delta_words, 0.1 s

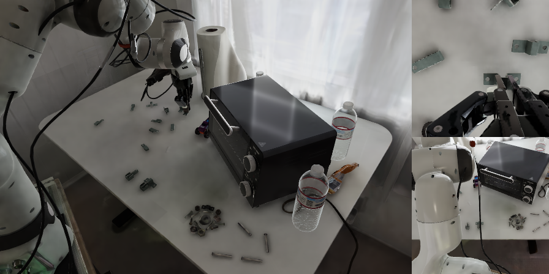R -131 612 962, 0 100 1, 33 -1 94, 11. Camera 647, -5 62 78, 100 9 0

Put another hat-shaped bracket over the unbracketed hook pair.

R left 19 up 25 near 45 tipnear 1 ccw 8 tipleft 1 close 10
